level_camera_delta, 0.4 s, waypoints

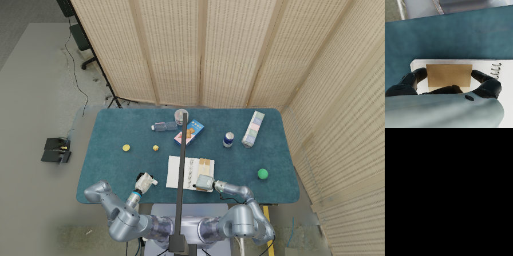R 60 1354 370, 0 100 -3, -99 0 12, 68, tips -7 91 122, -22 148 132, -26 79 87, -42 74 79, -59 69 77. L -296 1302 407, -35 82 46, 80 0 60, 42, tips 3 87 123, 21 125 146, 30 69 105, 44 68 91, 58 62 77. Camera 1384, 0 86 51, 100 0 0

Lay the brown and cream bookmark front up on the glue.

R493510504500499500485t500500500 L500500500500500500505t500500500i500500500m500500500
